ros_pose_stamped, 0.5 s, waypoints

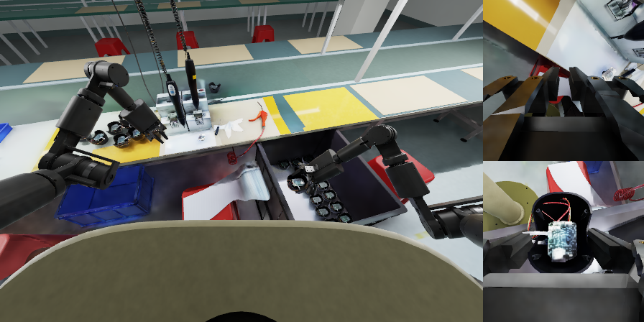R 465 -239 43, -1 50 -87, 100 4 1, 67. L 665 377 118, 15 -15 -98, 71 -67 21, 15. Base. Camera 117 0 686, 59 0 -81, 0 -100 0
right_pose: {position: {x: 0.4648, y: -0.2387, z: 0.0426}, orientation: {x: -0.668, y: -0.697, z: -0.182, w: 0.184}}
right_gripper: {position: 0.0675}
left_pose: {position: {x: 0.6652, y: 0.3765, z: 0.1175}, orientation: {x: 0.914, y: 0.392, z: 0.040, w: 0.100}}
left_gripper: {position: 0.0149}
base: {forward: 0.0000, left: 0.0000, turn_left: 0.000}

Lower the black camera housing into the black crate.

right_pose: {position: {x: 0.4500, y: -0.2859, z: -0.0790}, orientation: {x: -0.668, y: -0.697, z: -0.182, w: 0.184}}
right_gripper: {position: 0.0643}
left_pose: {position: {x: 0.7183, y: 0.4829, z: 0.1028}, orientation: {x: 0.752, y: 0.650, z: 0.068, w: 0.082}}
left_gripper: {position: 0.0164}
